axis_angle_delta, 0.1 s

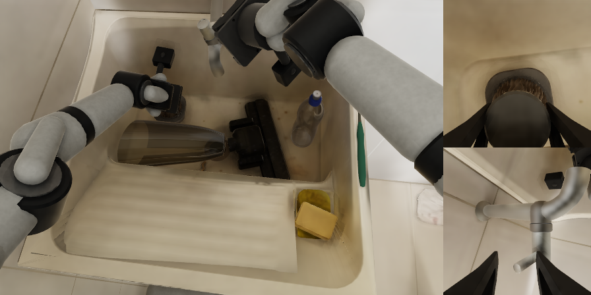R 569 -38 401, 62 53 -58, -76 59 -27, 36. L 609 139 89, 49 3 -87, -8 -99 -8, 49. Camera 165 -105 811, 40 11 -91, 13 -99 -6

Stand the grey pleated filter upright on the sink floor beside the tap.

right position: 0.0 0.0 0.0; gripper: 3.7
left position: 0.5 -2.7 0.5; rotation: 0.02 -0.23 -0.97 6.4; gripper: 4.4
